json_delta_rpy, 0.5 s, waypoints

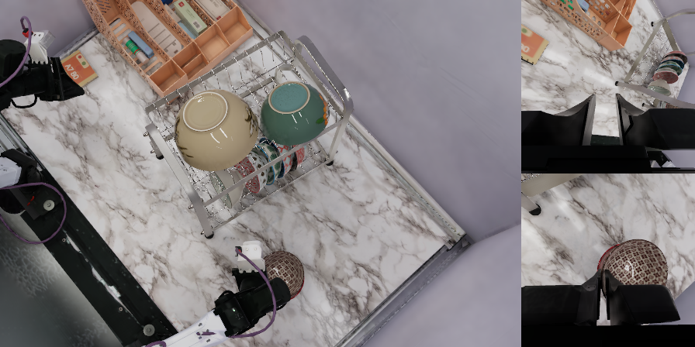R 300 -298 104, 53 44 -72, 78 -59 21, 4. L 250 324 241, 76 -5 -65, 41 -74 54, 35. Camera 222 -401 1592, 16 19 -97, 75 -66 0

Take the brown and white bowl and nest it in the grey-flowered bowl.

{"right": {"position": {"x": -2.6, "y": -3.0, "z": -34.6}, "rotation": {"roll": -1.4, "pitch": -1.1, "yaw": -0.3}, "grip": 0.00}, "left": {"position": {"x": -0.2, "y": -0.1, "z": -0.2}, "rotation": {"roll": 0.0, "pitch": 0.1, "yaw": 0.0}, "grip": 0.42}}
